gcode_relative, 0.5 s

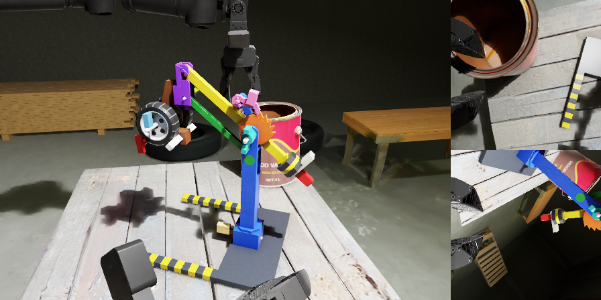R 567 -283 133, 80 59 -12, 48 -51 71, 33. L 616 263 197, 3 -2 -100, -98 22 -4, 50. Camera 424 -588 467, 16 90 -41, 99 -17 0

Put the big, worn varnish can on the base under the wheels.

T1 G91 G1 X0.0 Y0.0 Z0.0 A0.0 B0.0 C0.0 S34.2
T2 G91 G1 X0.1 Y-0.2 Z-8.2
